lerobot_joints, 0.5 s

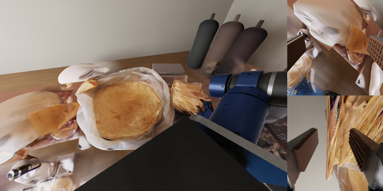R joints -118 40 -144 -88 131 -137, 155 -552 180, 78 -58 -25, -10 28 -96, 41. L joints -93 -64 -143 101 -130 143, 322 531 398, 77 1 -64, 33 -86 39, 75. Torso joints 60. Base. Head -32 44. Camera 9 -31 646, 60 -39 -70, -53 -85 1
{"right_j1.pos": -117.7, "right_j2.pos": 39.8, "right_j3.pos": -143.8, "right_j4.pos": -87.7, "right_j5.pos": 131.2, "right_j6.pos": -137.0, "right_grip.pos": 54, "left_j1.pos": -93.4, "left_j2.pos": -64.4, "left_j3.pos": -142.5, "left_j4.pos": 101.2, "left_j5.pos": -129.7, "left_j6.pos": 142.7, "left_grip.pos": 100, "t1.pos": 59.9, "forward.pos": 0.0, "left.pos": 0.0, "turn_left.pos": 0.0, "pan.pos": -32.0, "tilt.pos": 43.6}

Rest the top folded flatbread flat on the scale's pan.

{"right_j1.pos": -106.3, "right_j2.pos": 31.5, "right_j3.pos": -146.2, "right_j4.pos": -70.9, "right_j5.pos": 130.5, "right_j6.pos": -129.1, "right_grip.pos": 43, "left_j1.pos": -93.4, "left_j2.pos": -64.4, "left_j3.pos": -142.5, "left_j4.pos": 101.2, "left_j5.pos": -129.7, "left_j6.pos": 142.7, "left_grip.pos": 100, "t1.pos": 59.9, "forward.pos": 0.0, "left.pos": 0.0, "turn_left.pos": 0.0, "pan.pos": -31.9, "tilt.pos": 43.5}
